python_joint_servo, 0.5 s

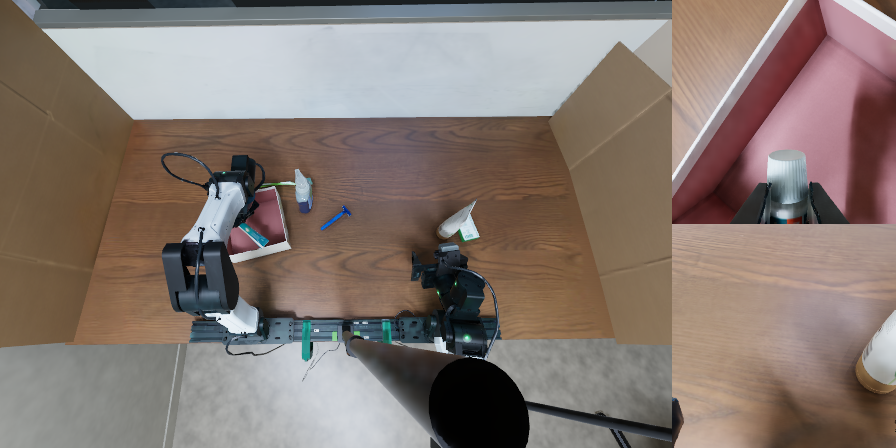R joints -4 2 9 -36 -10 -8, 204 -239 125, 86 10 -50, 13 -99 3, 92. L joints 1 102 72 -59 -24 -47, 321 331 109, 1 42 -91, 76 -59 -27, 18. Camera 28 31 907, 32 0 -95, -1 -100 0
right.servo_j([-0.075, 0.041, 0.151, -0.635, -0.179, -0.131])
right.gripper.move(0.092)
left.servo_j([0.012, 1.773, 1.259, -1.025, -0.426, -0.821])
left.gripper.move(0.018)

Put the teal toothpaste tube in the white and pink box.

left.servo_j([0.032, 1.868, 1.168, -0.840, -0.476, -0.903])
left.gripper.move(0.000)
